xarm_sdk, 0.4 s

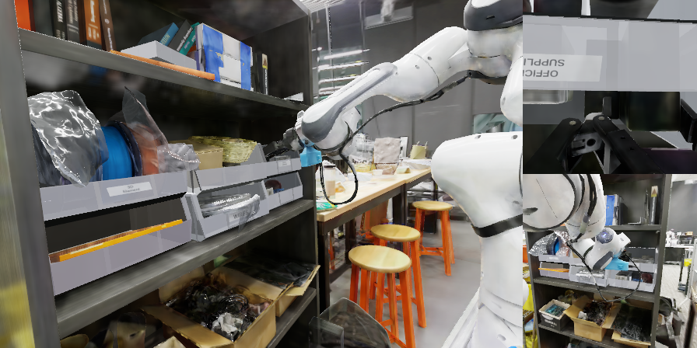R 653 -40 586, 87 29 -41, -31 95 1, 60. Camera -25 541 624, 76 -64 -11, -65 -76 -5
arm.set_servo_cartesian([653.1, -40.0, 585.9, 178.4, 66.1, -163.4])
arm.set_gripper_position(578)

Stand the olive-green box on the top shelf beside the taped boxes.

arm.set_servo_cartesian([657.0, -37.6, 583.0, 180.7, 67.9, -160.3])
arm.set_gripper_position(193)
